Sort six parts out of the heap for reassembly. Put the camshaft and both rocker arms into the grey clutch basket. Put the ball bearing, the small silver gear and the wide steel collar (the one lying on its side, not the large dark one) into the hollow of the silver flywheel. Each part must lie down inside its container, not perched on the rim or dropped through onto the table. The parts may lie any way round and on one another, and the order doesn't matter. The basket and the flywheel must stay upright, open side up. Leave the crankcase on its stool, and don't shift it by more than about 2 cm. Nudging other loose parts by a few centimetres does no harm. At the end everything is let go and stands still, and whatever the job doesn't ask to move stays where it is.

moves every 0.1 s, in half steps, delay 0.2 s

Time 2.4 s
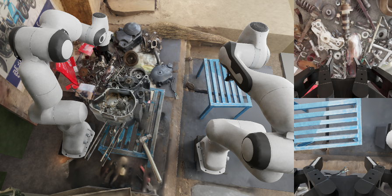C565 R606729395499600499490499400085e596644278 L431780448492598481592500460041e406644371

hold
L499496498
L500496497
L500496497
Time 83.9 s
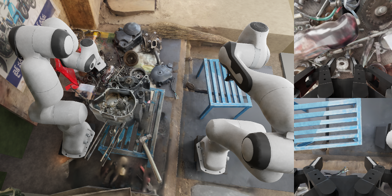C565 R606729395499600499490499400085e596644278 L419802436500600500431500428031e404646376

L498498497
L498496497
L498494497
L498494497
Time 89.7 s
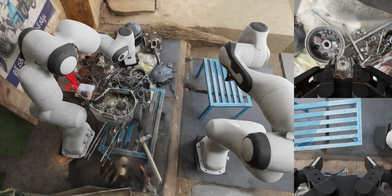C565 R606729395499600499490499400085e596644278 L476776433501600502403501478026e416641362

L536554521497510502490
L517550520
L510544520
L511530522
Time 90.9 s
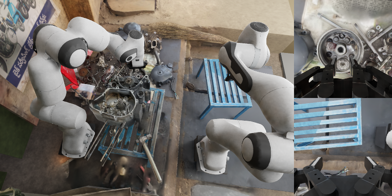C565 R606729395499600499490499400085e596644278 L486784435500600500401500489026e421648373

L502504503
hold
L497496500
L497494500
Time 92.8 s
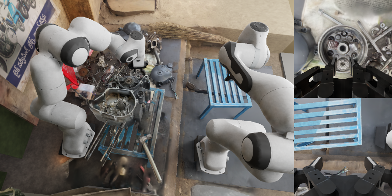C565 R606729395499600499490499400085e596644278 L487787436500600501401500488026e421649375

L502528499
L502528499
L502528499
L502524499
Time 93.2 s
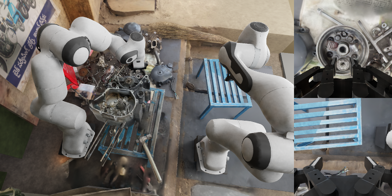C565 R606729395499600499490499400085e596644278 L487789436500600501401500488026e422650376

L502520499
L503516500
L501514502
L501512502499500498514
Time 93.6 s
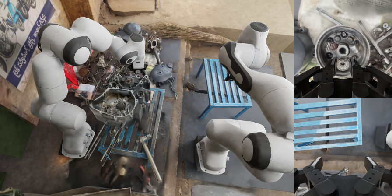C565 R606729395499600499490499400085e596644278 L487791436500600500401500488026e422651377

L501510502499500498507
L501506502499500498507
hold
hold
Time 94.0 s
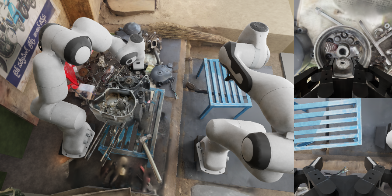C565 R606729395499600499490499400085e596644278 L487792435500600500401500488033e423651378

L502496503
L501496502
hold
hold
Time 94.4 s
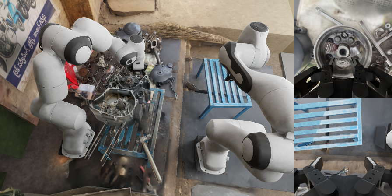C565 R606729395499600499490499400085e596644278 L487793436500600500401500488033e423652378

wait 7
L499482498
L499466498
L488446497498504501500
L476428491498508501500
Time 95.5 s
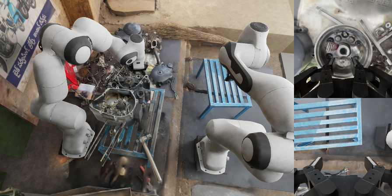C565 R606729395499600499490499400085e596644278 L487792436501600500401501488033e422651378

L434434479500520503510
L397448465501530502510
L352468448500542503518
L325482436500550503509
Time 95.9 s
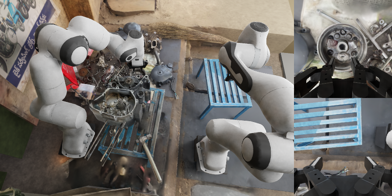C565 R606729395499600499490499400085e596644278 L485786437501600500400501496038e419649375

L337492439503546500508
L359498445506538501500
L408512457506524501500
L448526467506512501500
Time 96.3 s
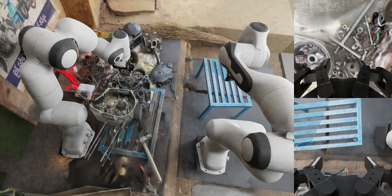C565 R606729395499600499490499400085e596644278 L464785432500600497402501520051e413643366

L479536476504506499500
L491546484
L494548492
L496548495
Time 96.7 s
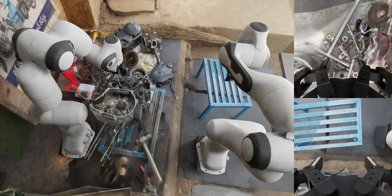C565 R606729395499600499490499400085e596644278 L455788428500600499404500528051e411641363

L499538496
L502526496
L503514498
L504508499
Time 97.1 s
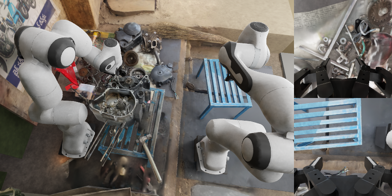C565 R606729395499600499490499400085e596644278 L454793427500600499405501530051e411643367

L504504499
L502504499
hold
hold
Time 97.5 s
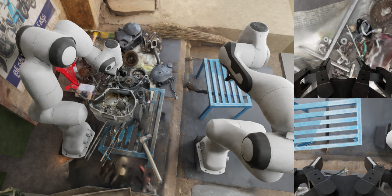C565 R606729395499600499490499400085e596644278 L455794427500600500404500529051e411643368

hold
hold
hold
hold
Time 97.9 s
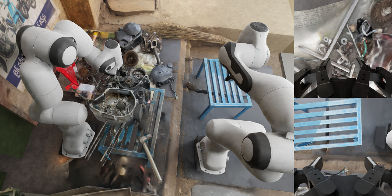C565 R606729395499600499490499400085e596644278 L454794427500600500404500528051e411643369

hold
L500504500500500500491
L498508501500500500491
L498514501500500500491
L497518502
L498520501
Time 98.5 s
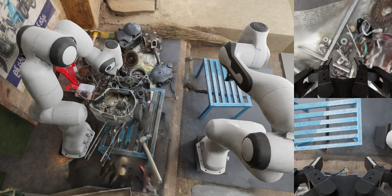C565 R606729395499600499490499400085e596644278 L454795427500600500404500529042e411644369

L501520502
L504518502
L507516502
L505514504
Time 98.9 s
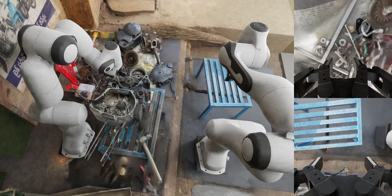C565 R606729395499600499490499400085e596644278 L453797427500600500404500529042e411645371

L506514505
L505514506
L506514508
L506514508
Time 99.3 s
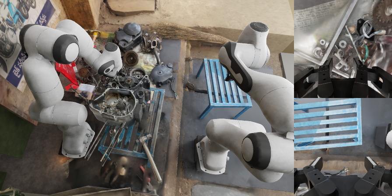C565 R606729395499600499490499400085e596644278 L453799426500600500404500529042e412646373

L506514508
L506514508
L506514508
L506510508
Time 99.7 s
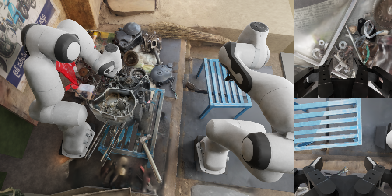C565 R606729395499600499490499400085e596644278 L453801426500600500404500529042e412647375

L506508508
L506506508
L506502508
L505500506
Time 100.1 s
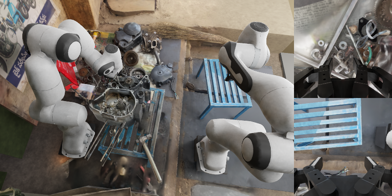C565 R606729395499600499490499400085e596644278 L454803426500600500404500529042e413648376

L504500505
hold
hold
hold
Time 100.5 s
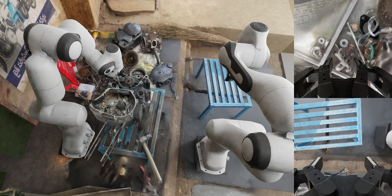C565 R606729395499600499490499400085e596644278 L454803427500600500404500528042e413648377

hold
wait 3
L499500498500500500460
L499500498500500500460
L499500498500500500460
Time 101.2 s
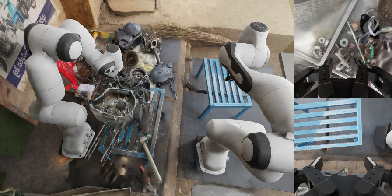C565 R606729395499600499490499400085e596644278 L455803427500600500404500528042e413648377

L498500497498500501470
L498500497498500501470
L498500497498500501470
hold
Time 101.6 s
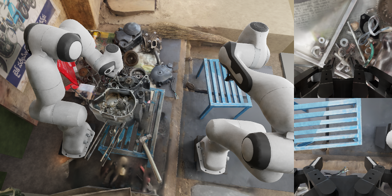C565 R606729395499600499490499400085e596644278 L455803427500600500404500528030e413648377

hold
hold
hold
hold
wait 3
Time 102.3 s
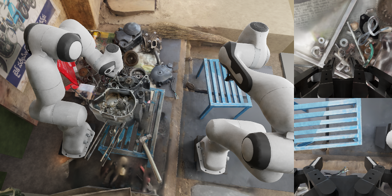C565 R606729395499600499490499400085e596644278 L454803427500600500404500528030e413648377

L495484494
L494468489
L493430488
L492392489
L477360510506494498490
L459344528511488502490
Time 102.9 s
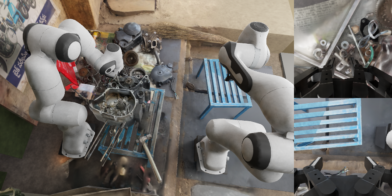C565 R606729395499600499490499400085e596644278 L455801426499600497404500528030e413647374

L425366563515474506490
L404396589517462510490
L389438612517448510490
L384470632516440508490
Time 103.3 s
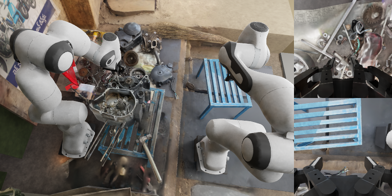C565 R606729395499600499490499400085e596644278 L450783431498600499402498520030e410640361

L380490644516438508490
L385500650514438509490
L389506652513438508490
L393508654513438508490
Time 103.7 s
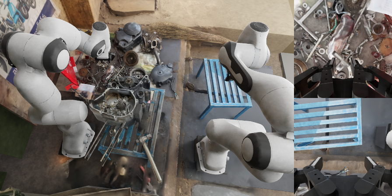C565 R606729395499600499490499400085e596644278 L432776447491599506401491490030e406640360

L393508654514438509490
L390506654516438511490
L389504655516438511490
L390502657516438511490
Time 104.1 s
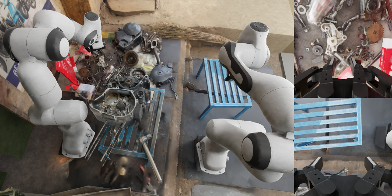C565 R606729395499600499490499400085e596644278 L414777467483598507410488458030e402644372

L391500658516438511490
L389498660517440512490
L392498660515442514490
L395498658516442515490
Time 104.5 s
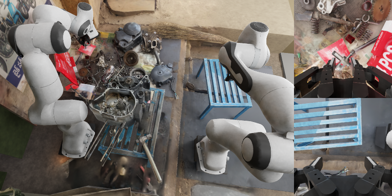C565 R606729395499600499490499400085e596644278 L395778486476597506430487430030e399652384

L414504639514452512490
L434510622513460510490
L463524587510474507490
L487532562510486503490
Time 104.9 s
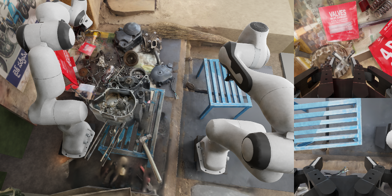C565 R606729395499600499490499400085e596644278 L378779503468595503454487412030e398663396

L501530542507494500490
L507520530507498500490
L506504528507500500490
L506490528507500500490
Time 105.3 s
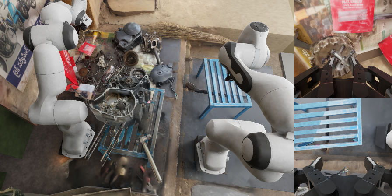C565 R606729395499600499490499400085e596644278 L374785509466594501462487408030e397672402

L504484529509500498490
L504482529509500498490
L505482526509500498490
L505484526507500500490
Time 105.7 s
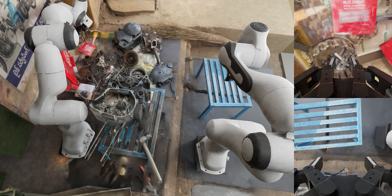C565 R606729395499600499490499400085e596644278 L374787510466594500462487408030e397673403

L505488524507500500490
L506492515
L506500508
L502504503
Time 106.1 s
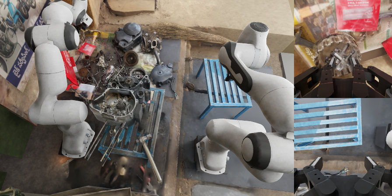C565 R606729395499600499490499400085e596644278 L374785512465594503462489408030e398673403

L500504500
hold
hold
hold
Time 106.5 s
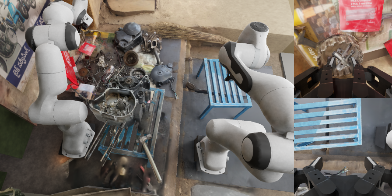C565 R606729395499600499490499400085e596644278 L375785513466594504463490408030e399674404

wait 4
L500506497
L500514497
L500520497
L502526499
L502526499
L502524499
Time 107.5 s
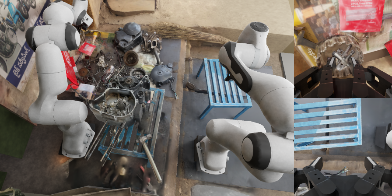C565 R606729395499600499490499400085e596644278 L375786513466594504463490408030e398674404

L500518500
L499516498
L499516498
L499518498
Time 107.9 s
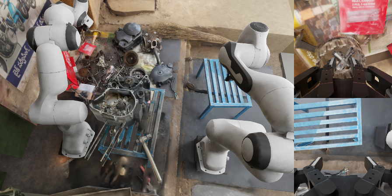C565 R606729395499600499490499400085e596644278 L375789513466594504462490408030e398675405

L499518498
L499518498
L499518498
L499518498
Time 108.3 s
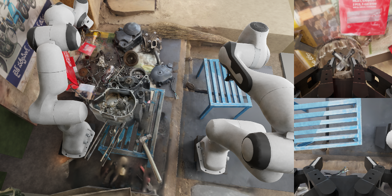C565 R606729395499600499490499400085e596644278 L375791513466594504462490408030e398676405

L502518499
L502518499
L502514499
L500510500
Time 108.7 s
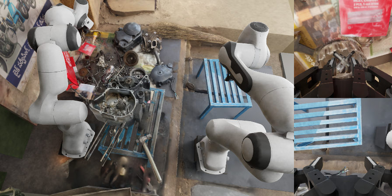C565 R606729395499600499490499400085e596644278 L375793513466594504462490408030e398677406

L500506500
L502504499
L502504499500500500514
L502504499500500500507
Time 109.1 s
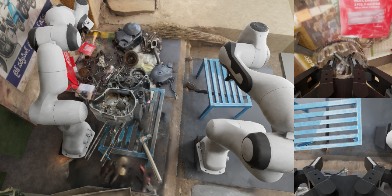C565 R606729395499600499490499400085e596644278 L375794513466594504462490408030e398678406

L502504499500500500507
hold
L502504499
hold
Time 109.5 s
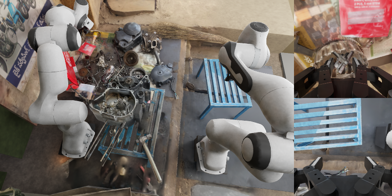C565 R606729395499600499490499400085e596644278 L375794513466594504462490408038e398678406

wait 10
L500486500
L500470500
L506432498
L512394496
L535366487
L554350472
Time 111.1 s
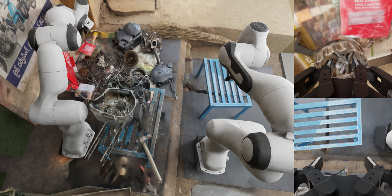C565 R606729395499600499490499400085e596644278 L376793513467594504462491408037e399677406

L555378464
L552412456
L532450456494498502500
L513474460494496502500
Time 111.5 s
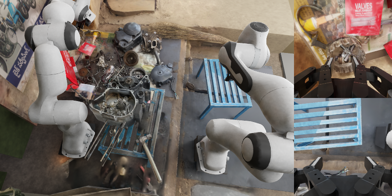C565 R606729395499600499490499400085e596644278 L383776515467594506461493408037e400670401

L499484468494496502500
L492482473496496501500
L492478476
L492476479
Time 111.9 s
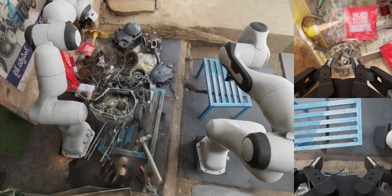C565 R606729395499600499490499400085e596644278 L387775512467594506461492408037e402667399

L493476480
L495478484
L500486487
L504496492
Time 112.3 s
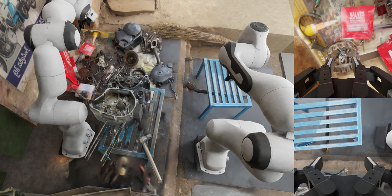C565 R606729395499600499490499400085e596644278 L386773511466594504462491408037e402666398

L506504498
L506508501
L504508505
L500504507
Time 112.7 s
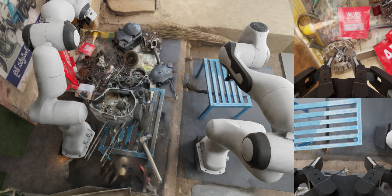C565 R606729395499600499490499400085e596644278 L386771509466594504462490408037e402664397

L499504508
L499504508
L499504508
L500504507
L500504507
L500504507
L500504507
L500502507
L500502507
L500500507
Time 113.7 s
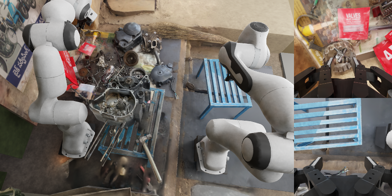C565 R606729395499600499490499400085e596644278 L386771509466594503462490408037e402664397

L499500506
hold
hold
hold
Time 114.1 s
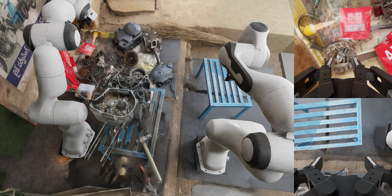C565 R606729395499600499490499400085e596644278 L386772510466594504462490408037e402665397

hold
hold
hold
hold
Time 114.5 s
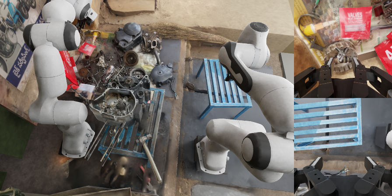C565 R606729395499600499490499400085e596644278 L386772510466594504462490408037e402665398

done
